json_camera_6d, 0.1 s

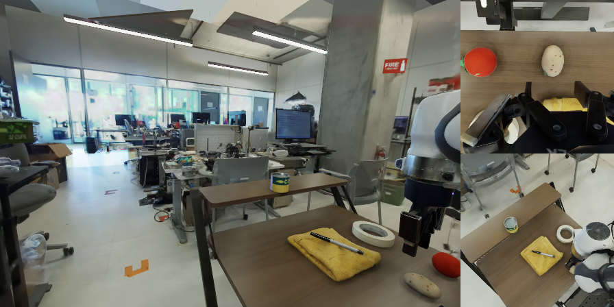R 431 219 440, -3 99 16, -89 5 -45, 64. Camera 368, 3 -98 -17
{"arm": {"position": [0.431, 0.219, 0.440], "rotation": [0.452, 0.154, -0.878, -0.891, 0.045, -0.451], "gripper": 0.064}}

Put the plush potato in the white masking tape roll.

{"arm": {"position": [0.434, 0.219, 0.416], "rotation": [0.457, 0.164, -0.874, -0.889, 0.049, -0.455], "gripper": 0.064}}
